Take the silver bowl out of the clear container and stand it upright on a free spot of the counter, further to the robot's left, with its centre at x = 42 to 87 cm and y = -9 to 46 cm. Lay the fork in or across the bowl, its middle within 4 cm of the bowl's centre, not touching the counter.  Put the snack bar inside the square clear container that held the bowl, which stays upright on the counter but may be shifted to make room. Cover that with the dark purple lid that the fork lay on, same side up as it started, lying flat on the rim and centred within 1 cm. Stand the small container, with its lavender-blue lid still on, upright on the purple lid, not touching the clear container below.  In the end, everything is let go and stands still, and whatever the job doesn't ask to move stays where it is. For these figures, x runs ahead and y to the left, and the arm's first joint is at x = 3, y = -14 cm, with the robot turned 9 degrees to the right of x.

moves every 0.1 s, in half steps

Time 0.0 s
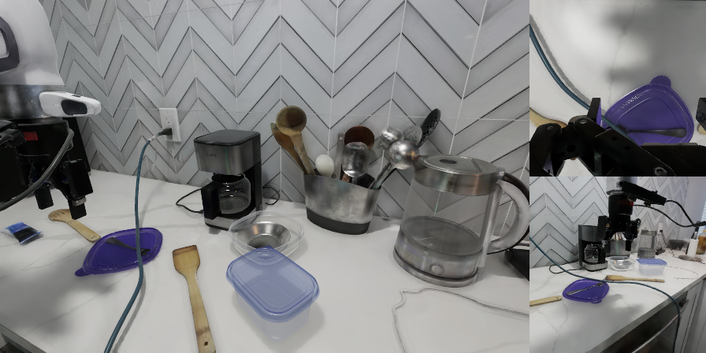C521 R408559353495600497407496537087e372471243

R521504508500496500460
R542508518500492500460
R566512528501488498460
R586514538501486498460
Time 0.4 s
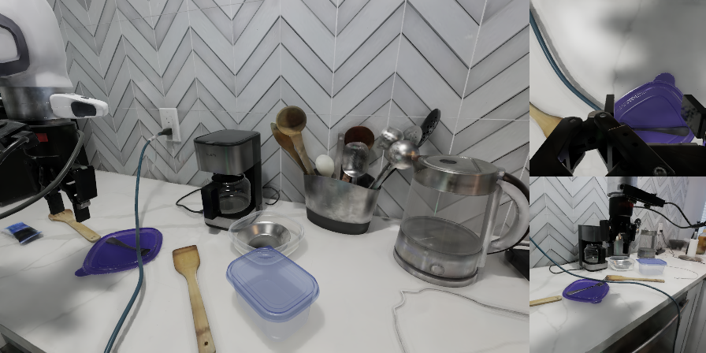C521 R412560354495600497406496535059e374470246

R597514543502484496460
R601514545502482496467
R601514545502482496477
R601514545502482496487
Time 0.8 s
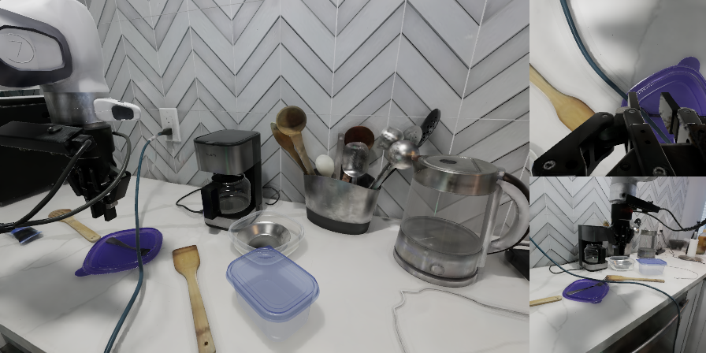C521 R424562359495600498404496528023e379470254

R601512545500482496500
R601512545500482496500
R600512546500482496500
R600514546500482496500
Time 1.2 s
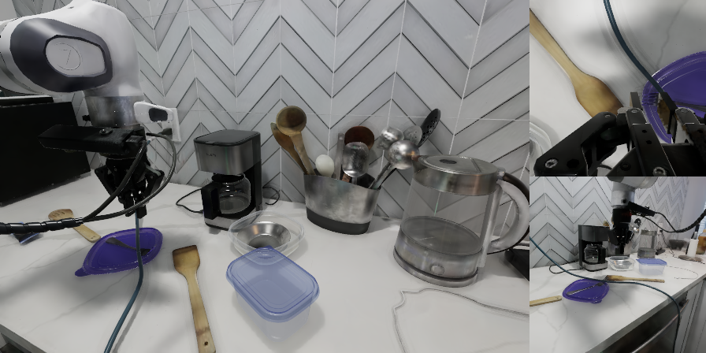C521 R437564364496600498402496521022e384470262

R602514546502482496500
R602514546502482496500
R603514544503482495500
R602514546501482494500
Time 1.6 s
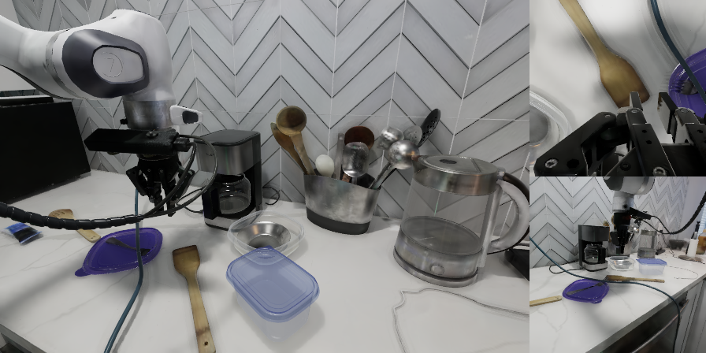C521 R449567370497600499401497514022e390472271

R601512545501482494500
R601512545500480496500
R602512546502480496500
R601514543502482496500
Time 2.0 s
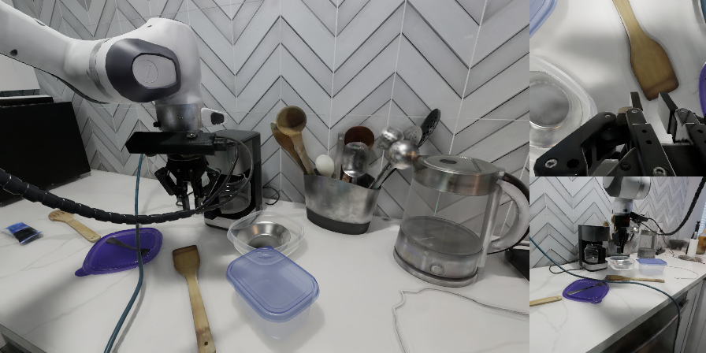C521 R462569375498600499400498506022e396475279

R577510533502486496500
R568508533501488498500
R560506532501488498500
R558502528501488498500
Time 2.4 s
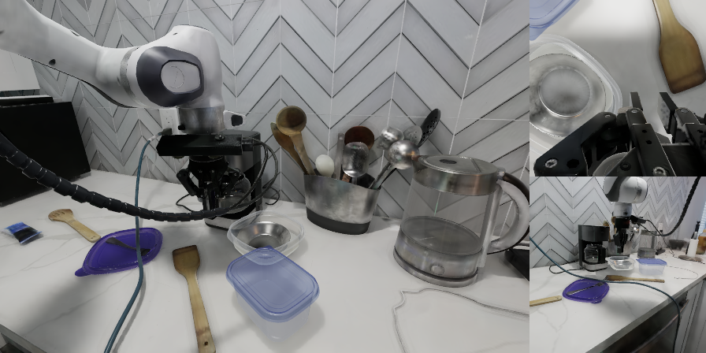C521 R471571379500600499400500500022e400478285

R548502521500490500500
R543502517500492500500
R536500513500492500500
R531498510499494502500
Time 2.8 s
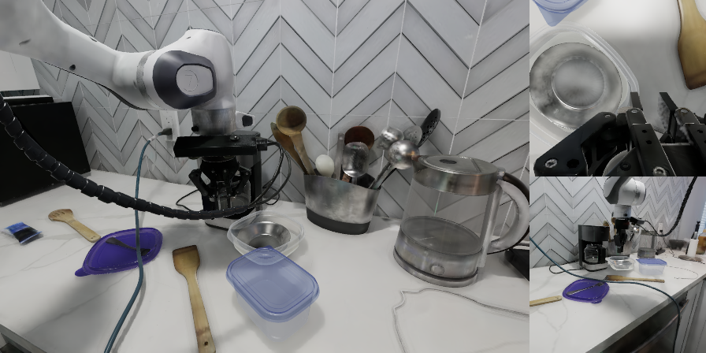C521 R476572382501600500400501497022e403480289

R527498509499494502500
R527498509499494502500
R525498508499494502500
R525500508501494503500
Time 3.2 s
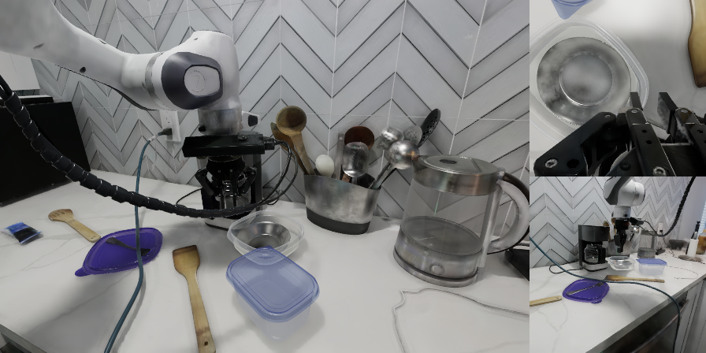C521 R479572383501600500400501496022e405482290

R518498504
R513498502
R508496502
R504494500
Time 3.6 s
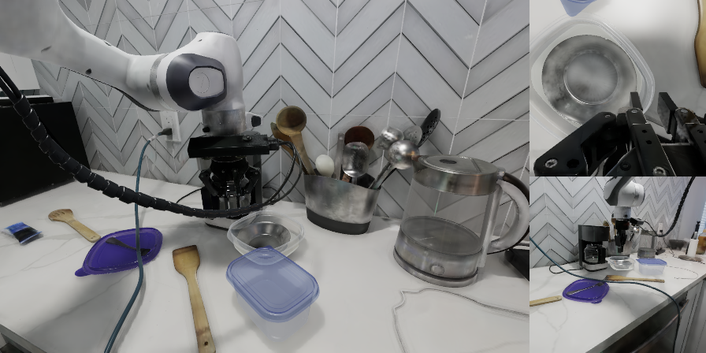C521 R481572383501600500400501495022e406483291

R504494500
R503496499
hold
hold
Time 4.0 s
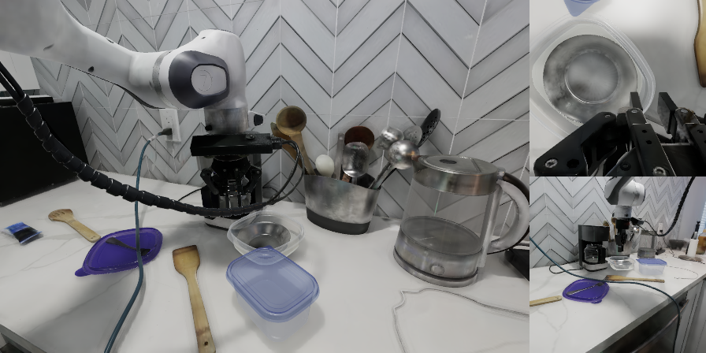C521 R481572383500600500400500494022e406483291

hold
hold
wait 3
R505500498498516499500
R512502495498532499500
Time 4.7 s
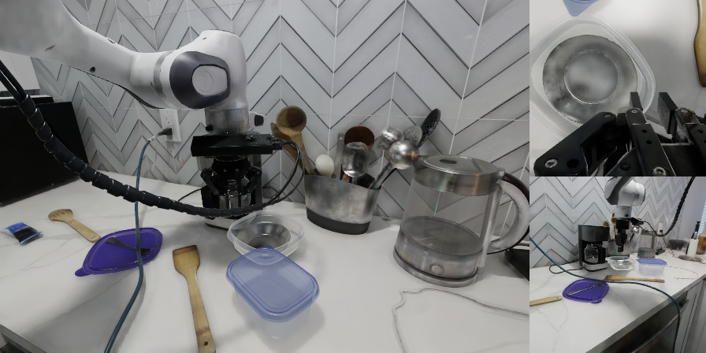C521 R482572383500600500400500496022e406483292

R520502492500548500500
R525504490500554500500
R526504488500558500500
R525504490498558499500
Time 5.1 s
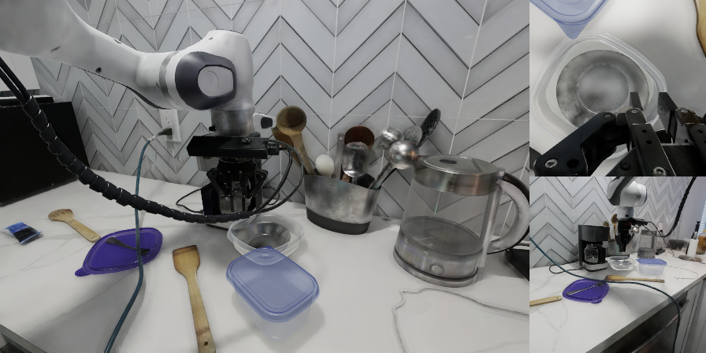C521 R485572381499600500402499520022e407484292

R522504491498560499500
R522504491498560499500
R522504491498560499500
R522504491498560499500
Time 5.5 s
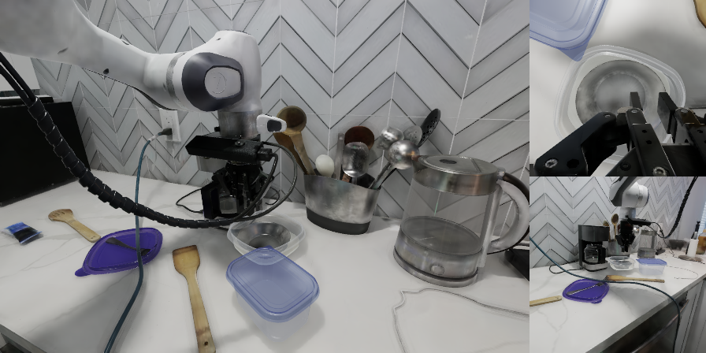C521 R489573380499600500412499547022e408484292

R521504493498560499500
R521504493498560499500
R521506493498560499500
R521506493498560499500
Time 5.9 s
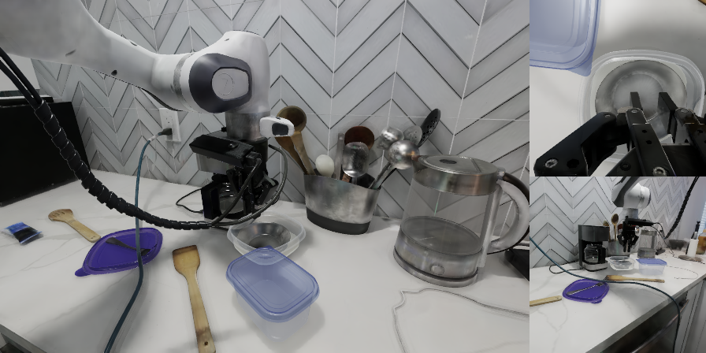C521 R492573378499600501428499569022e410485293

R521506493498560499500
R521504493496560498500
R521504493496560498500
R521504494496560498500
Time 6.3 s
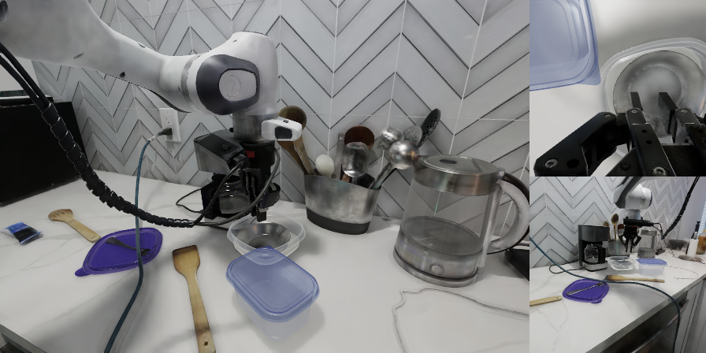C521 R496574376499600500450499587022e411486294

R519506494498560499500
R519508494498560499500
R516520494498552499500
R516530494496542498500
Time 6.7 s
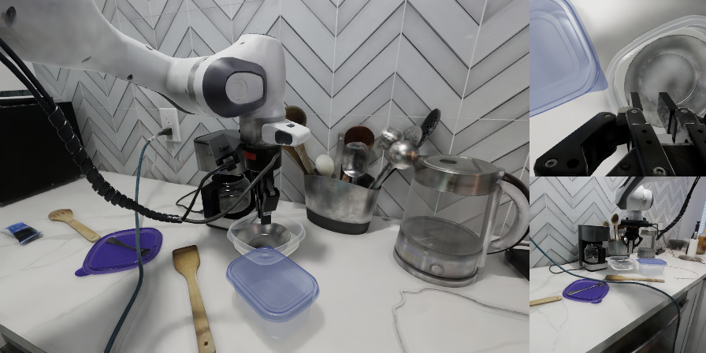C521 R499575375498600501474499597022e412487295

R510546498497528496500
R506556501499518497500
R505560504500512496500
R503562504500508496500
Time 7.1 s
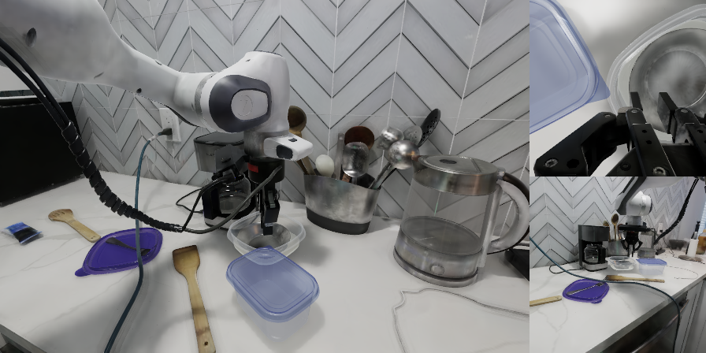C521 R500582375498600499481500598022e413489297

R500554500500506496500
R499548497502506496500
R497540496503506495500
R498536495503506495500
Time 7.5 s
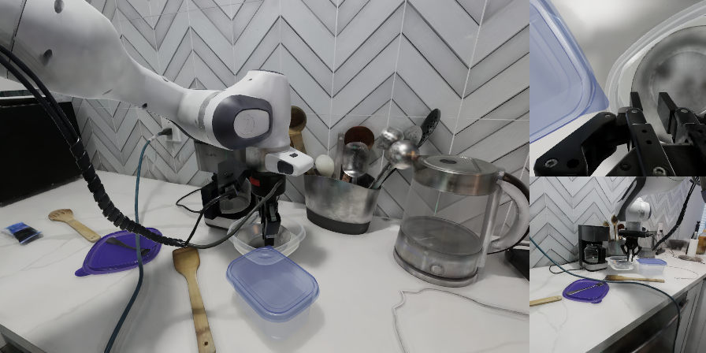C521 R500589374498600499482501598022e414491299

R496526494503504495500
R495524496502504496500
R495522496
R496522498
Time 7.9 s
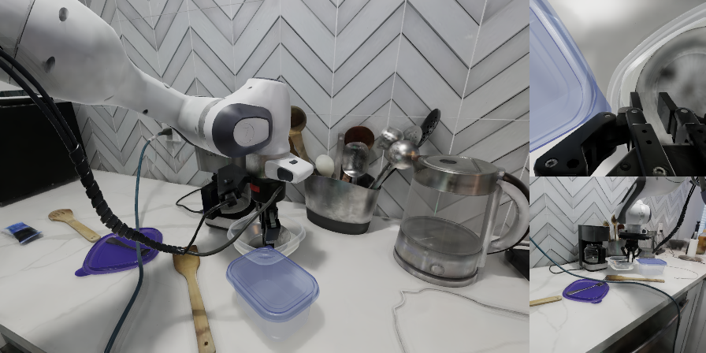C521 R500592374498600499483501598022e414491299

R496524498502504496500
R496526498
R496524498
R496520498
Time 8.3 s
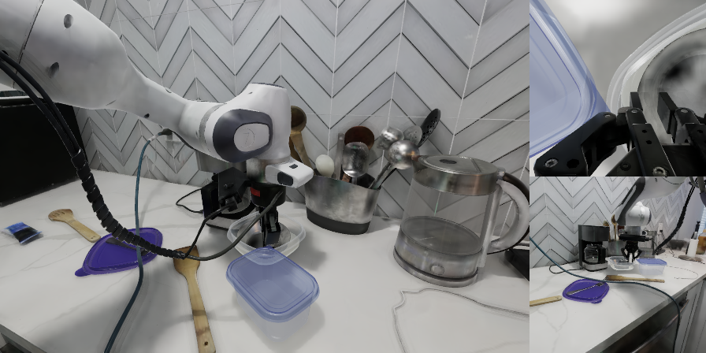C521 R500594374498600499483501599022e415492300

R496516498
R496512498
R496508498
R496506498
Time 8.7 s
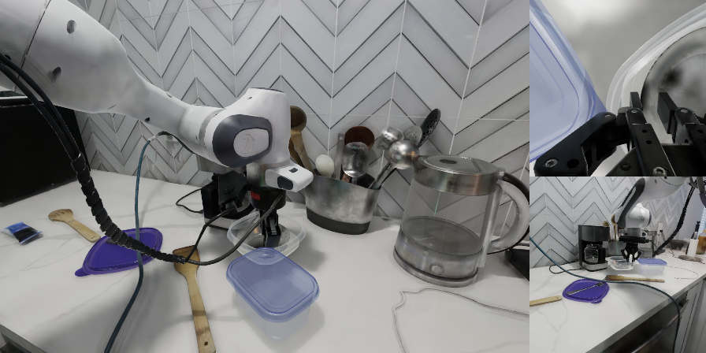C521 R500596374499600500483500599022e415492300

R495502497
R495496497
R495494497
R495492496
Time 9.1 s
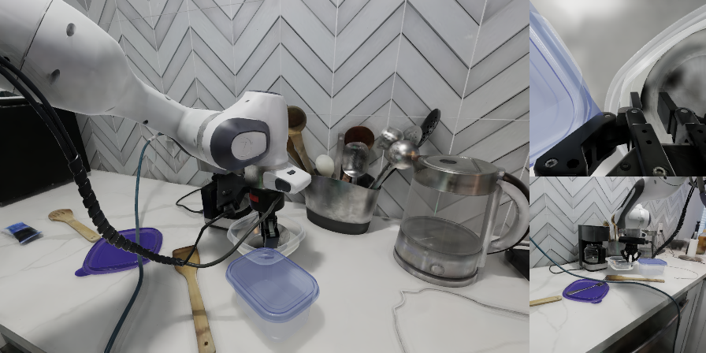C521 R500597374499600500484500599022e414492300

R497492496
R499494497
hold
hold
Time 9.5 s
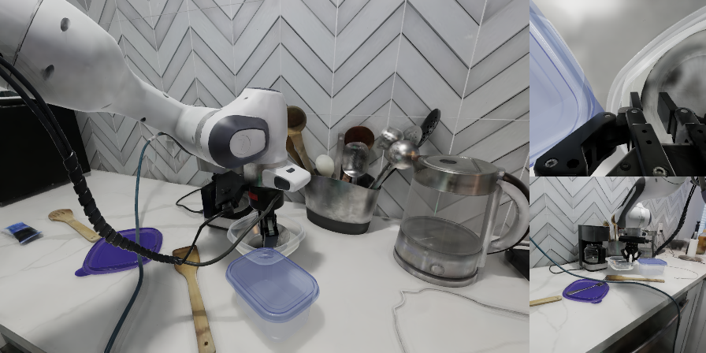C521 R500596374500600500485500599022e414491299

hold
hold
R500502500498500499478
R500502500500500500478
R500502500500500500482
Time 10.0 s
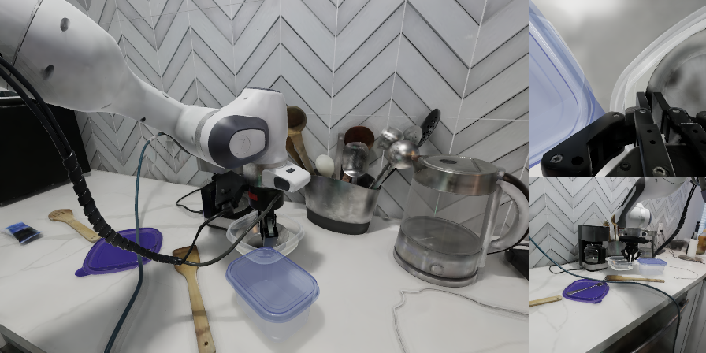C521 R500595374500600500485500599010e414491299

R500502500498500499489
R500504500498500499490
R500504500498500499490
R500504500
hold
R501504498
R501504498
R501482498502498501490
R500460500504498500490
R502436501508498502490
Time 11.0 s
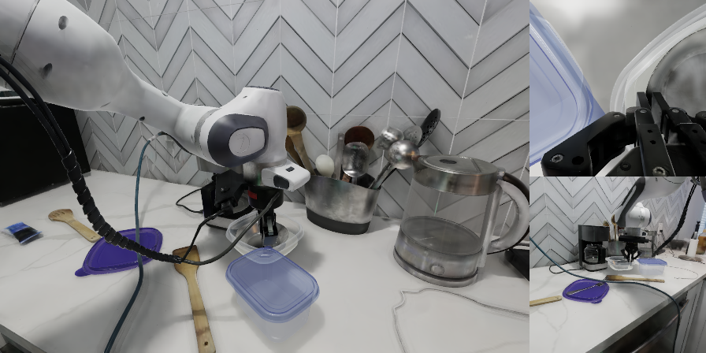C521 R500594374500600501485499599009e413491299

R500416500510498503490
R495406493518498504491
R489404486525498508492
R479410474538498509494
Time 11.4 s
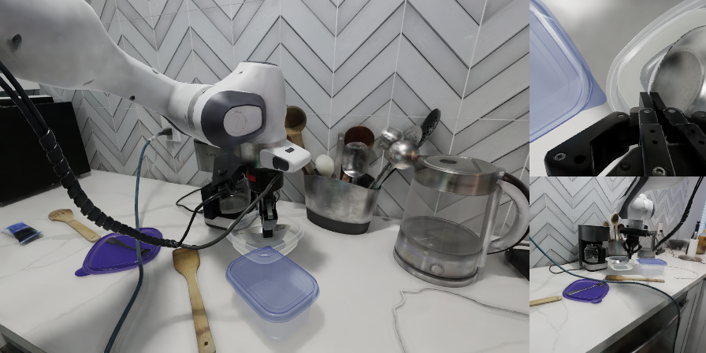C521 R500583375500600508485492599004e411486294

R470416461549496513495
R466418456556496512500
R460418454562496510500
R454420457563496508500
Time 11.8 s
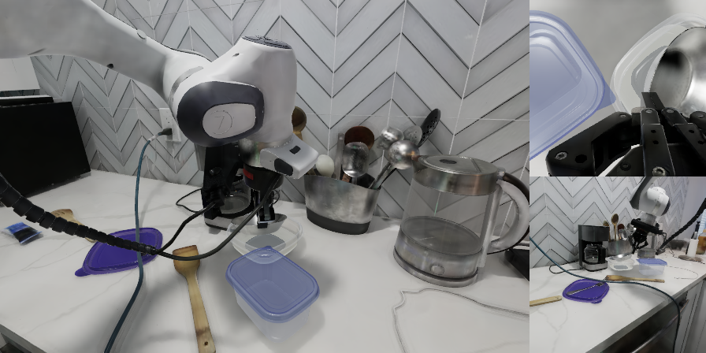C521 R497574369493595532487468594001e406479283

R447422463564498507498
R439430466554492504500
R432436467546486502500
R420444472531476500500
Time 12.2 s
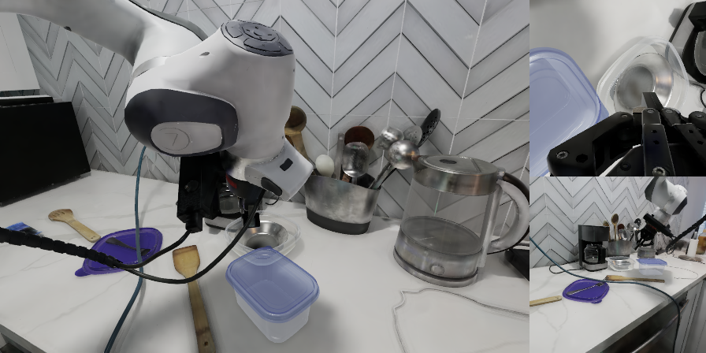C521 R489567364488584553486446583000e400474272

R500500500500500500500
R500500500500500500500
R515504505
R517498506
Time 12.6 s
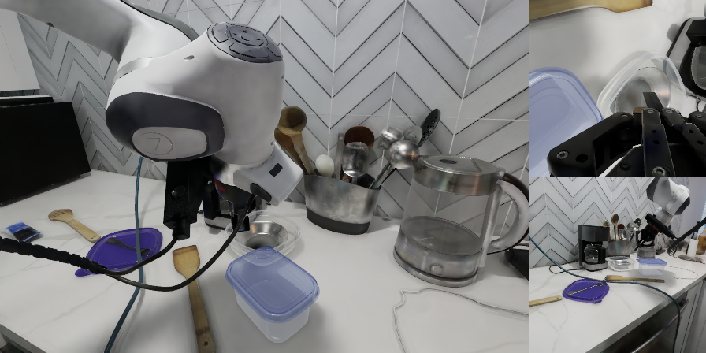C521 R485568363486584553486446583000e398473269

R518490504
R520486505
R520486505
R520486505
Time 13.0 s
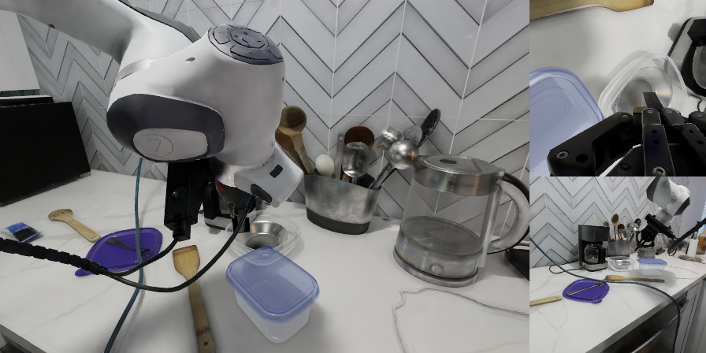C521 R485568363486584553486446583000e398473270

R518486504
R514488507
R508492506
R504498506
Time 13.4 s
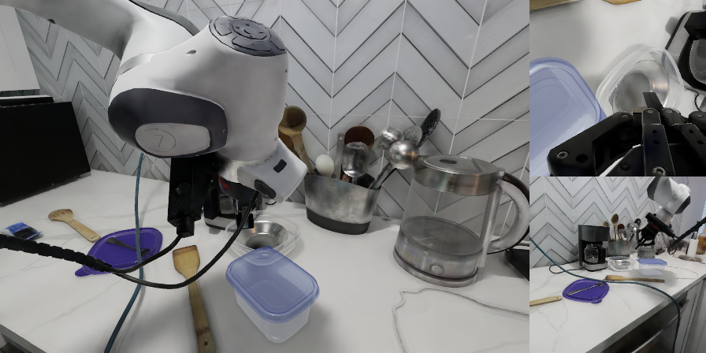C521 R487566363488584553486445582000e398473269

R503502504
R501504503
hold
hold
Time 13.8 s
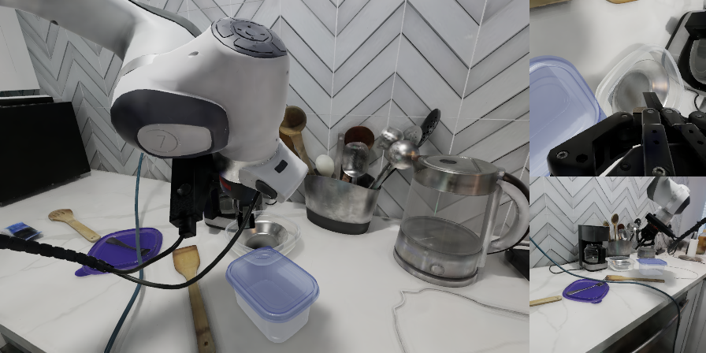C521 R487567363488584553485445582000e399473270

hold
hold
hold
hold
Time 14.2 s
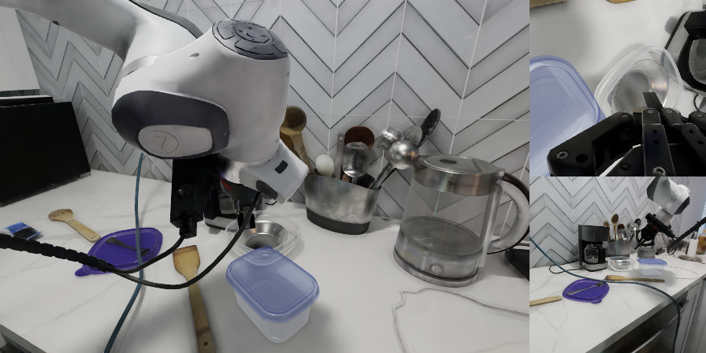C521 R487567364487583554485445582000e399473270

R507504508487506498522
R516510517475510497522
R525516526461514494518
R530520535454518493509
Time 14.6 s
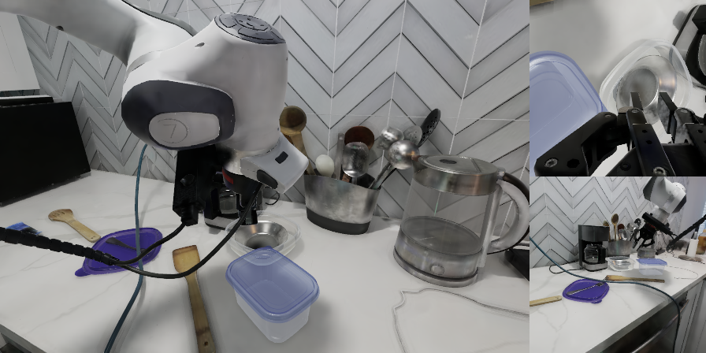C521 R489567365490588546487453588022e400474273

R533524538451520492500
R533526538450520493500
R533524532452520494500
R532520527456518494500
